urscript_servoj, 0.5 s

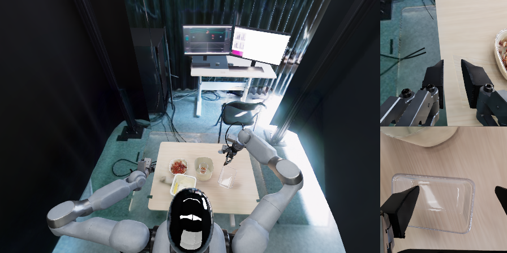R joints 50 49 -99 70 54 -31 -67, 562 -234 168, -3 28 -96, 94 -31 -12, 82. L joints -23 -10 73 -124 -102 18 -40, 515 300 151, 74 -6 -67, -9 -100 -1, 22. Camera -127 -5 1262, 68 3 -73, 5 -100 0
servoj([0.8722, 0.8544, -1.7203, 1.2231, 0.9378, -0.5351, -1.1667]) # right
rq_move(43) # right
servoj([-0.3969, -0.1690, 1.2752, -2.1615, -1.7738, 0.3062, -0.7048]) # left
rq_move(199) # left

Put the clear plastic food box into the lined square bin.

servoj([0.7970, 0.8875, -1.7834, 1.0701, 0.8942, -0.4773, -1.2141]) # right
